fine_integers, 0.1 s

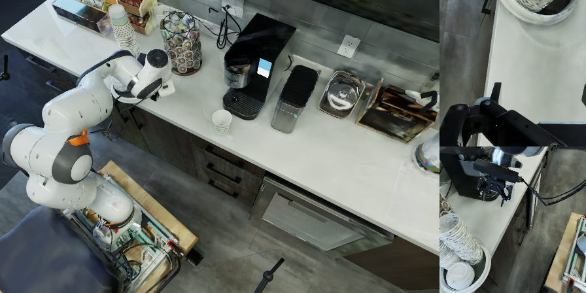R 487 214 200, 17 38 -91, 90 31 29, 88. Camera 36 -515 1198, 36 30 -89, 65 -76 1
48738,21365,19995,-16804,-24794,-6396,8760

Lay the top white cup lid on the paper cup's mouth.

46771,24540,20159,-16717,-26336,-5160,8760
